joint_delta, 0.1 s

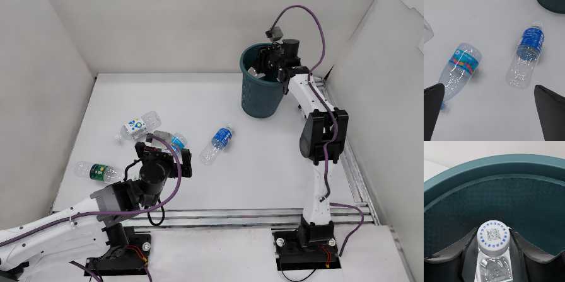R joints 4 134 121 -9 -19 -1, 652 -195 204, 85 40 -34, 39 -91 -10, 29. L joints -62 49 37 -9 -45 -20, 233 116 226, 94 -24 -26, -22 -97 8, 94. Camera -108 11 854, 52 -2 -86, -2 -100 1

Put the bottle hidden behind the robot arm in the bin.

R500500500500500500471 L511501502497513506497
